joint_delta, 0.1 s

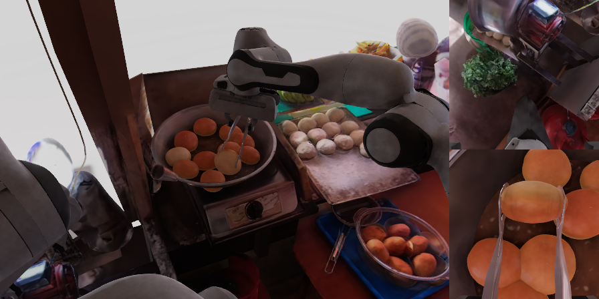R joints 19 47 12 -60 3 99 -78, 647 50 248, -21 13 -97, 50 86 0, 51. L joints 32 -59 15 -153 13 95 35, 154 512 408, 0 -1 -100, 75 -66 0, 78. Camera -242 279 983, 72 -15 -67, -20 -98 0

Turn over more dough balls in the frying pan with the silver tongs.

R545387479407422552548499
